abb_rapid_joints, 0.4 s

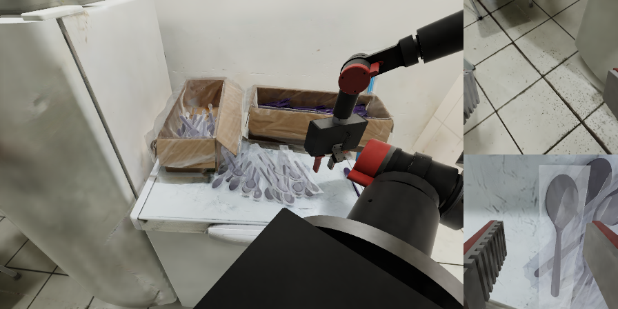R joints 90 52 -102 -124 -46 -56 47, 212 -579 91, 0 0 -100, 55 84 0, 42. L joints -78 -88 106 -106 16 49 -19, 541 387 -181, 74 0 -68, -3 -100 -3, 70. Torso joints 581. Base. Head -48 40. Camera 82 -43 547, 53 -56 -64, -74 -68 -1
T_ROB_R: MoveAbsJ [89.9,52.3,-102.4,-124.3,-46.0,-56.1,47.4], vmax, fine, tool0;
T_ROB_R: g_MoveTo 41.7;
T_ROB_L: MoveAbsJ [-78.2,-87.5,105.6,-106.2,16.3,49.0,-18.8], vmax, fine, tool0;
T_ROB_L: g_MoveTo 70.0;
Set_torso [581.4];
Set_base [0.0,0.0,0.0];
Set_head [-47.9,40.0];

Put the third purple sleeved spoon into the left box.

T_ROB_R: MoveAbsJ [89.2,51.3,-102.8,-124.5,-47.4,-54.7,48.1], vmax, fine, tool0;
T_ROB_R: g_MoveTo 42.0;
